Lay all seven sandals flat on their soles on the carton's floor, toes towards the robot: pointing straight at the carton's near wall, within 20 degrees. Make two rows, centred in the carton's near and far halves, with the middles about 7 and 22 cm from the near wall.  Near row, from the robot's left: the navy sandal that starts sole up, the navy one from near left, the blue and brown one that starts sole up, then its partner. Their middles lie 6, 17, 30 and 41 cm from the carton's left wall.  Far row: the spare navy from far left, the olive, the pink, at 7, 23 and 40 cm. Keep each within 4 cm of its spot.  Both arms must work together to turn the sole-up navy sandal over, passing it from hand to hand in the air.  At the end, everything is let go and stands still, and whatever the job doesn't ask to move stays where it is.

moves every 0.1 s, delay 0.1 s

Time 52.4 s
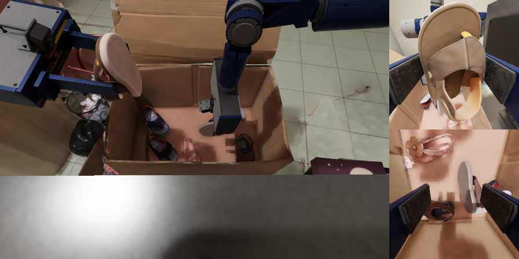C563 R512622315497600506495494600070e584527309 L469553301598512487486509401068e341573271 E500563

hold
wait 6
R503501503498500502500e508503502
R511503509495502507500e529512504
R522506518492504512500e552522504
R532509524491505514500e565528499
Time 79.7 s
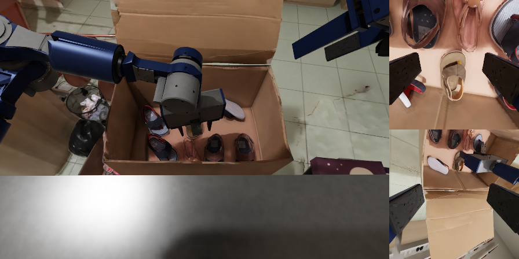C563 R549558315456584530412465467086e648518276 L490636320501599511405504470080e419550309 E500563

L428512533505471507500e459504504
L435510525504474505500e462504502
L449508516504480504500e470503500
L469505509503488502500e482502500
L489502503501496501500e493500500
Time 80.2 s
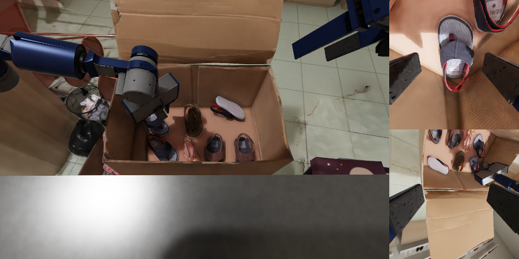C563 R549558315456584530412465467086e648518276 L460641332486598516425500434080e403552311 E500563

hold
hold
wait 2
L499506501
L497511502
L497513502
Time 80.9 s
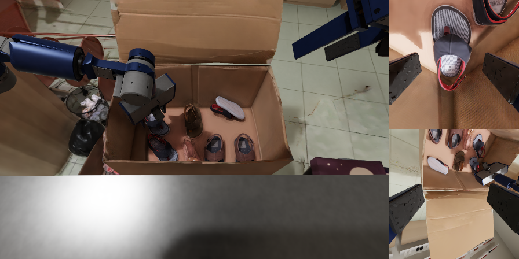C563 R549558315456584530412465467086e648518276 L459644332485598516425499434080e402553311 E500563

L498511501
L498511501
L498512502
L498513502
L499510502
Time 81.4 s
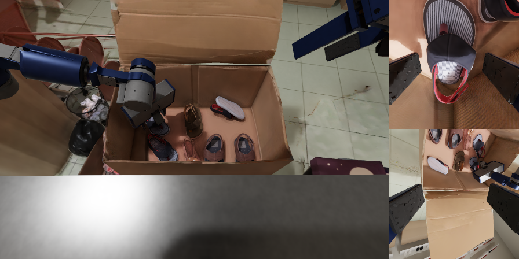C563 R549558315456584530412465467086e648518276 L458651333485598516425499434080e401557311 E500563

L499510502
L498513502
L498509501
L499503500500500500460
L500500500500500500460
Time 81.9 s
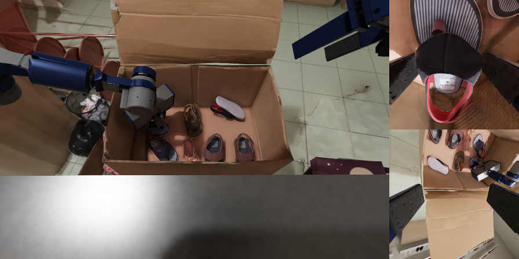C563 R549558315456584530412465467086e648518276 L457655334485598516425499434062e401559310 E500563

L500500500500500500460
L500500500500500500460
L500500500500500500460
L505478500
L510456500
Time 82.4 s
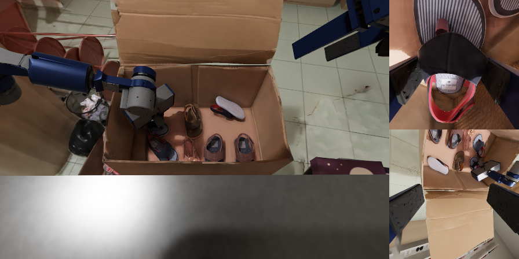C563 R549558315456584530412465467086e648518276 L457653333485598514426498433061e402557310 E500563

L509459502500507501490
L506470503499514502490
L502484503499516502490
L500494502499517503490
L499497502499517503490
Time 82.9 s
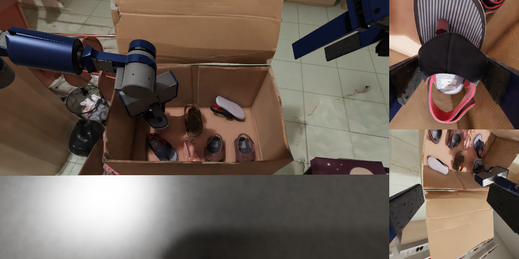C563 R549558315456584530412465467086e648518276 L460639334485598516412495453061e403550311 E500563

L499499502499517503490
L500499503499517503490
L500498503499517502490
L499498502499517502490
L499498502499517503490
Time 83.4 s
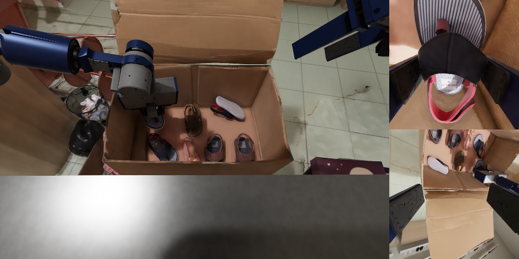C563 R549558315456584530412465467086e648518276 L460638335487597519402489485061e402548311 E500563

L499498502499514503490
L499499502499510502490
L500499501500505500490
hold
hold
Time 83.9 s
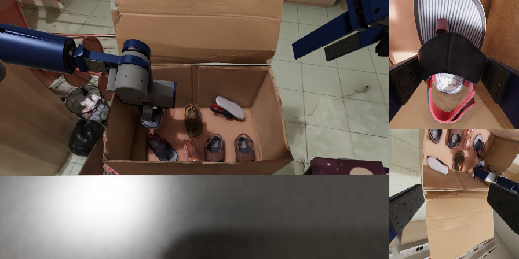C563 R549558315456584530412465467086e648518276 L460638336487597520401487502061e401548311 E500563

hold
hold
L500506501
L500512501
L500514500
L500510500499499501490
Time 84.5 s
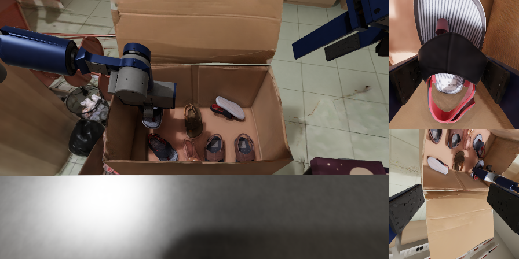C563 R549558315456584530412465467086e648518276 L460641337488597521401487502061e401549311 E500563

L501510500
L501513499
L500514499
L500510500
L500510500
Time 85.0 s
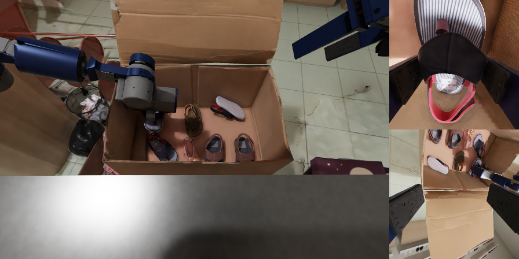C563 R549558315456584530412465467086e648518276 L460647337486597520401486501061e402553311 E500563

L501513500
L500514499
L500510499
L500507500
L500506500
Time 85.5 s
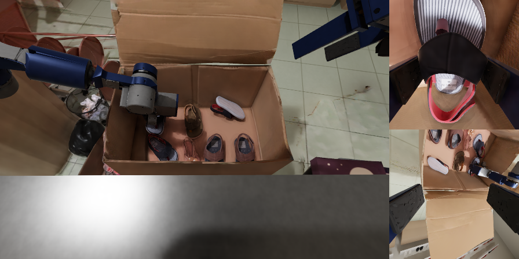C563 R549558315456584530412465467086e648518276 L460652337487597520401486501061e403556311 E500563

L500504500500500500518
L500501500500500500518
L500500500500500500510
hold
hold
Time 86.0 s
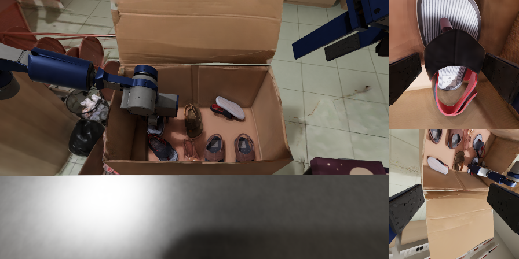C563 R549558315456584530412465467086e648518276 L460653337486597520401486501079e403555311 E500563

hold
L504479495500500499500
L508458491
L519458491502497491460
L528465491503495484460
L530473492503496483469
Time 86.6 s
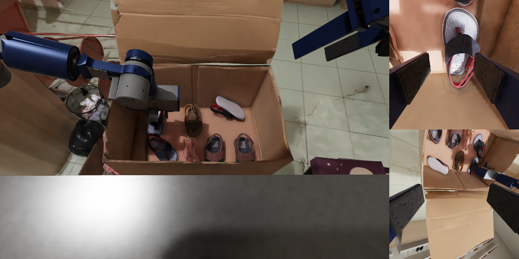C563 R549558315456584530412465467086e648518276 L468638332498598522400499496043e400550311 E500563

L528479494504496483481
L527481494504496483493
L528481493503495483500
L528480493503495484500
L527480493504496484500
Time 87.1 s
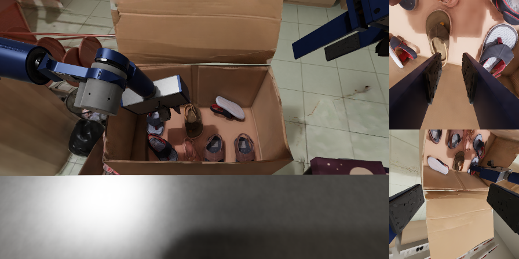C563 R549558315456584530412465467086e648518276 L483626329526592530406531488025e392552310 E500563

L523484494503497486500
L518488496502497489500
L509494498501499495500
L502499499
hold
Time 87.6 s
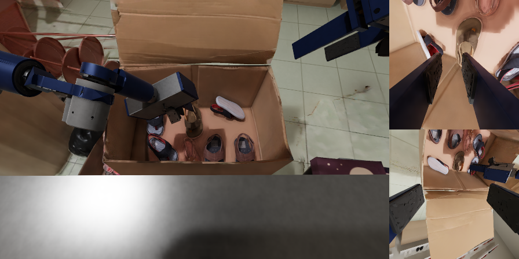C563 R549558315456584530412465467086e648518276 L491621327539585534412546486025e390556309 E500563

hold
L502500503501499499500e499501500
L506501511502496496500e500502500
L511502520503493492500e500504500
L516503525504492490500e501506500
L519504527505493488500e502507500
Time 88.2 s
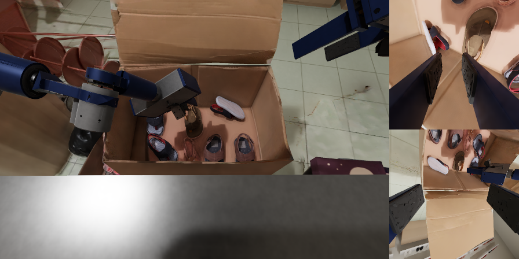C563 R549558315456584530412465467086e648518276 L496621335545579542419556481025e390557309 E500563

L521506525506494487500e502507500
L521508520505496487500e503508500
L521509513504499488500e502509499
L519512505502501490500e503509499
L516515499501502492500e502508499
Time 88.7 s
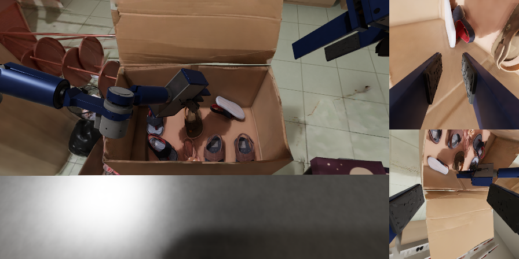C563 R549558315456584530412465467086e648518276 L507626344559564550436574481025e391561309 E500563

L512515494500503494500e501506499
L508512493500504496500e500504499
L504508495500503498500e500503500
L502503498e500501500
hold
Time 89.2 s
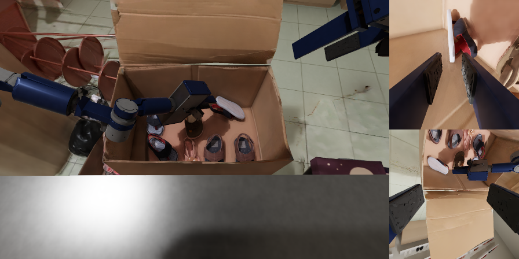C563 R549558315456584530412465467086e648518276 L511632341565560547440578484025e392564309 E500563

hold
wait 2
L504504502499498500500
L509507504499497501500
L511508503499498502500
L510507503499498502500
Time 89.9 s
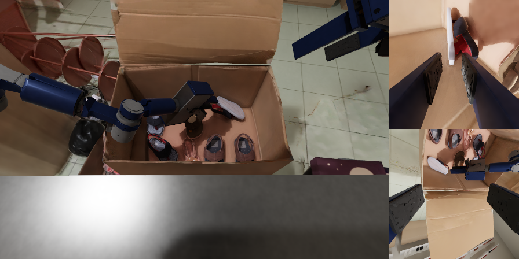C563 R549558315456584530412465467086e648518276 L514634342563561548440577481024e396565309 E500563

L510507504
L509508505
L508508507
L507506505
L507506504
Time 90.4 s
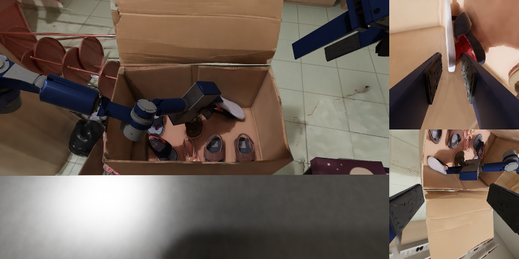C563 R549558315456584530412465467086e648518276 L518638346562562549439577480024e402566309 E500563

L507507505
L504504503500500500475
L501501500500500500475
L500500499500500500491
L500501499500500500493
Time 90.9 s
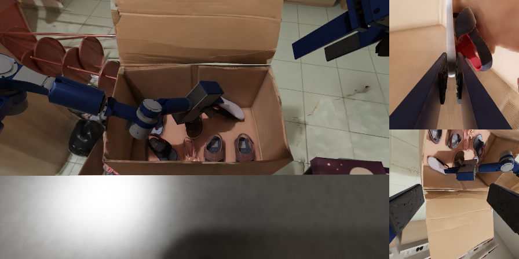C563 R549558315456584530412465467086e648518276 L520639347562561549440577479007e404567309 E500563

L500501500500500500493
L500501500500500500493
L498479491499501500494
L495458482
L484457477497504500494
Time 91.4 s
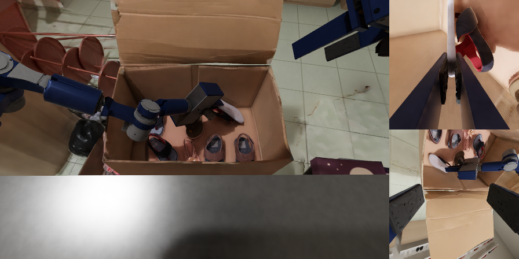C563 R549558315456584530412465467086e648518276 L520633342562563547439576479007e401560309 E500563

L474462475494507501494
L471465475493507501494
L471466475493507500493
L475470479494506500493
L479475484495504500493
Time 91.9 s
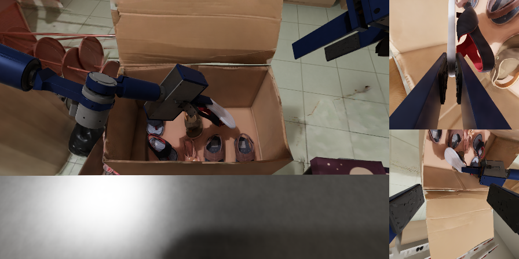C563 R549558315456584530412465467086e648518276 L505614328567568530436573477008e387539308 E500563

L489486493
L497496499
hold
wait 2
L499498502e498501500
L496494507501499500493e494502499
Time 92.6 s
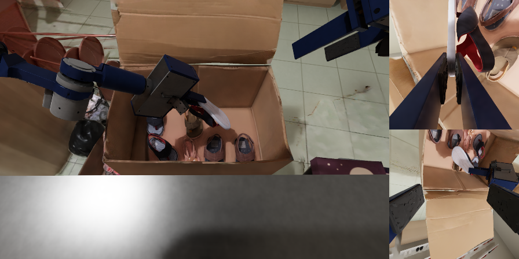C563 R549558315456584530412465467086e648518276 L502611327567569528435573477008e382531305 E500563

L491490514502497499493e489503497
L486486520502495500493e485503495
L481483523502495500493e481504494
L476482524501495500493e477506492
L472481523501494501493e476507490
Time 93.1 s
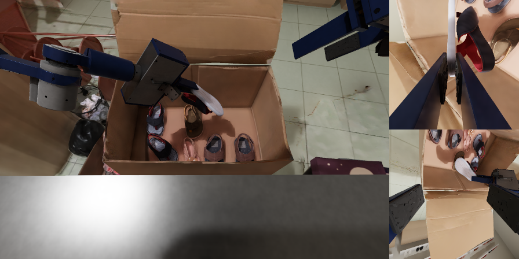C563 R549558315456584530412465467086e648518276 L494603337565567535437574476008e373533302 E500563

L469481520500495501493e475507488
L466481515499497501493e473508486
L465483509498498501493e473509485
L466484503497500501493e474509484
L468484498497501501493e475509483
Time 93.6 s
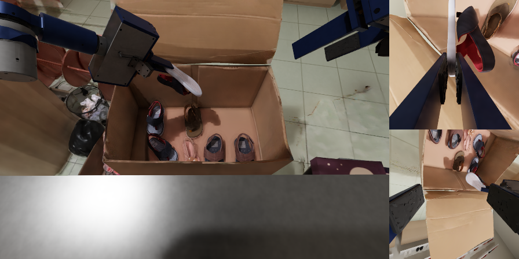C563 R549558315456584530412465467086e648518276 L476593344562569537436572472008e360537295 E500563

L472484493497503500493e477509483
L475485489498504499493e479508483
L479485487498504498493e481508483
L482486488498505498493e484507485
L487489488498505498493e488506488
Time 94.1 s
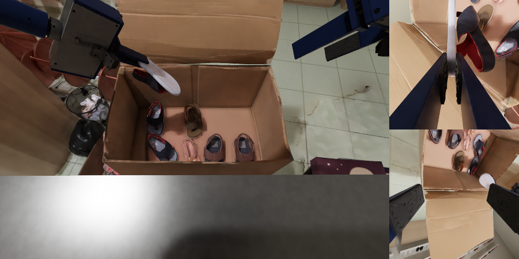C563 R549558315456584530412465467086e648518276 L464585338565570529435572475008e349541287 E500563

L491492490499504499493e491504491
L495495494e495502495
L498498498e498501497
hold
hold
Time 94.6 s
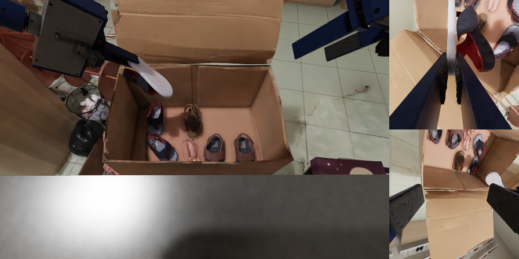C563 R549558315456584530412465467086e647518276 L461582336567569527435572477008e346543284 E500563

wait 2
Re500500500
R499501500499501500500e499500501
R498502501498503501500e498500503
R498504502497504501500e498501504
R498505503496505500500e496500505
R497506503496506500500e495499506
R496508503496507501500e495501507
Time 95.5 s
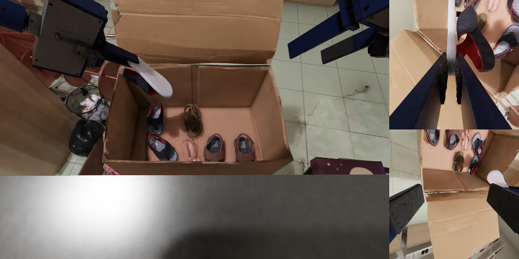C563 R547560316457585529410463476086e646518278 L461582336567569527435572477008e346543283 E500563

R496509504494509501500e494501508
R495510504493510501500e493500509
R495511504494510501500e492501510
R495512505493511501500e491502511
R493513505492513501500e490502512
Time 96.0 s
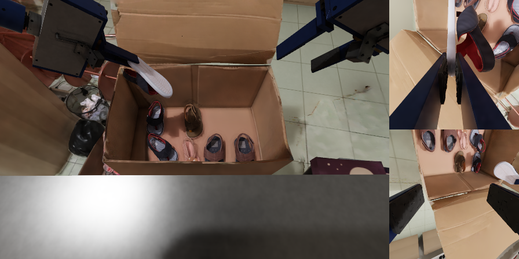C563 R545565318460588526409459498086e642518283 L461582336567569527435572477008e346543283 E500563

R493515504492513501500e489502513
R493516505492514501500e489502512
R492517505492515500500e487502513
R492517504492516500500e486503514
R492518504492516501500e486505514
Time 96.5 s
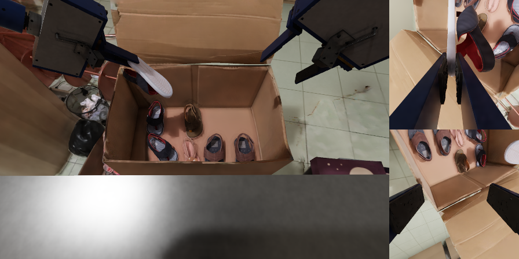C563 R541574321466591523414460530086e635520290 L461582336567569527435572477008e346543283 E500563

R491519504492517501500e485505514
R490520503492518500500e483505515
R490520502492518500500e482506515
R490521502492519500500e482507514
R490522502493519500500e482507514
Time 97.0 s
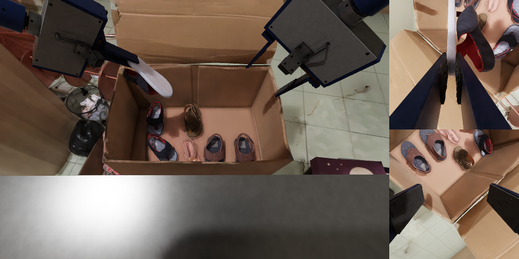C563 R536585323472594520431466564086e627523297 L461582336567569527435572477008e346543283 E500563

R489522501493519500500e481508513
R489522500493520500500e480508513
R489523500493520499500e479509513
R488523499494520499500e479510512
R487523498495521500500e479510511
